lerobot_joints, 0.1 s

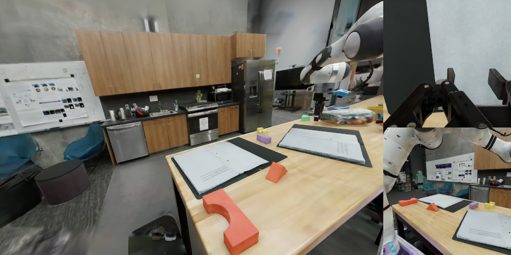R joints -42 32 -20 -83 13 114 -71, 387 -585 98, 1 3 -100, -11 99 3, 45. Camera 152 499 369, 81 -51 -30, -56 -82 -10
{"j1.pos": -41.6, "j2.pos": 32.0, "j3.pos": -19.9, "j4.pos": -83.4, "j5.pos": 13.3, "j6.pos": 113.7, "j7.pos": -70.6, "grip.pos": 53}

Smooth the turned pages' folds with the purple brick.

{"j1.pos": -36.6, "j2.pos": 25.4, "j3.pos": -21.1, "j4.pos": -94.2, "j5.pos": 10.9, "j6.pos": 119.3, "j7.pos": -63.8, "grip.pos": 54}
